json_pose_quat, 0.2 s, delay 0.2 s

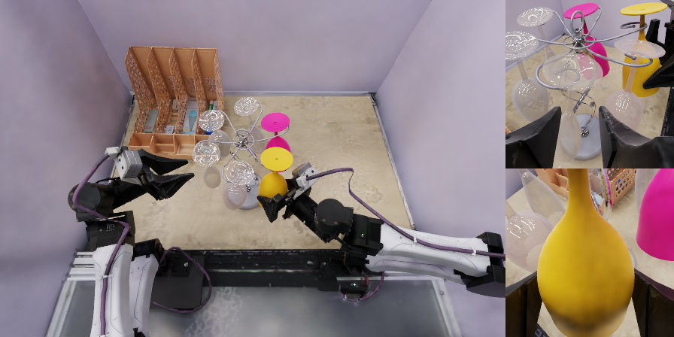R 162 -46 243, 75 65 -14, 63 -76 -15, 79. L 179 173 333, 48 -87 10, -87 -49 0, 35. Camera -112 11 856, 48 -1 -87, -1 -100 0
{"right": {"position": [0.162, -0.046, 0.243], "rotation": [0.277, -0.726, -0.210, -0.594], "gripper": 0.079}, "left": {"position": [0.179, 0.173, 0.333], "rotation": [0.376, 0.577, -0.341, 0.640], "gripper": 0.035}}

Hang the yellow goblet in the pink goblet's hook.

{"right": {"position": [0.170, -0.049, 0.238], "rotation": [0.293, -0.720, -0.199, -0.597], "gripper": 0.038}, "left": {"rotation": [0.376, 0.577, -0.340, 0.640], "gripper": 0.036}}
